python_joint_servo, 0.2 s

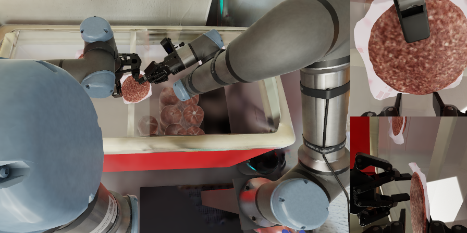R joints -61 -135 -113 -1 154 24, 464 75 29, -29 87 -40, 12 -38 -92, 26. L joints -90 -103 -127 -40 90 86, 450 170 3, 0 0 -100, -100 -7 0, 45. Camera 56 41 722, 35 -10 -93, -10 -99 7
right.servo_j([-1.073, -2.350, -1.966, -0.014, 2.696, 0.417])
right.gripper.move(0.026)
left.servo_j([-1.566, -1.802, -2.212, -0.700, 1.573, 1.499])
left.gripper.move(0.045)

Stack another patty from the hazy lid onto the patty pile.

right.servo_j([-1.065, -2.361, -1.959, 0.013, 2.713, 0.439])
left.gripper.move(0.044)
